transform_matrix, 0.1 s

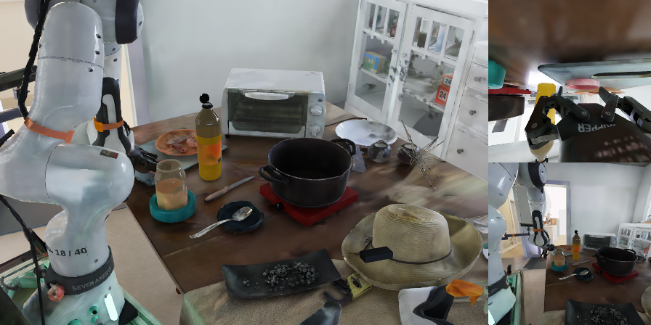R 460 346 32, 83 -13 -55, 15 99 0, 89. Camera -273 -697 763, 63 59 -50, 68 -73 0
matrix: -0.541 0.155 0.827 0.460 0.082 0.988 -0.131 0.346 -0.837 -0.003 -0.547 0.032; gripper: 0.089

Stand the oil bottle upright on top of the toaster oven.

matrix: -0.536 0.190 0.822 0.452 0.101 0.982 -0.161 0.340 -0.838 -0.003 -0.546 0.070
